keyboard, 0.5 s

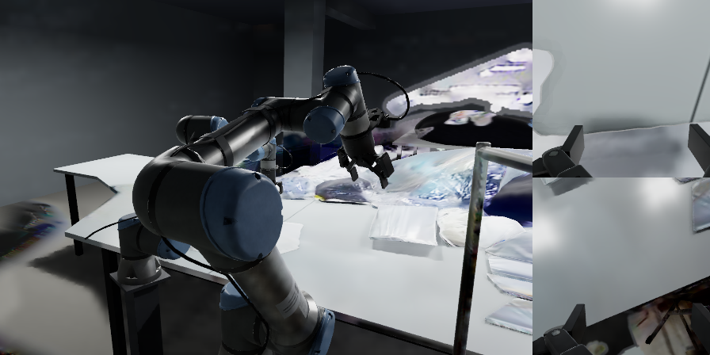R 276 261 975, 36 88 31, 64 1 -77, 88. L 9 581 1828, 0 100 -1, 95 0 -30, 88. Camera 674, 0 24 97, 100 0 0

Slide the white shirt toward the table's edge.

L> a4 f64 w8
